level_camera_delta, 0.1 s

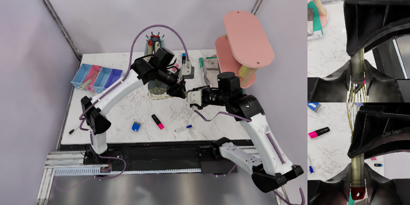R 140 643 387, -78 49 38, -2 -64 77, 26. L 116 648 397, 84 50 -21, -19 -8 -98, 26. Camera 956, -3 88 48, 100 3 0

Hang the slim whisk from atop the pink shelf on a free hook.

R500500500500500500474 L500500500500500500474
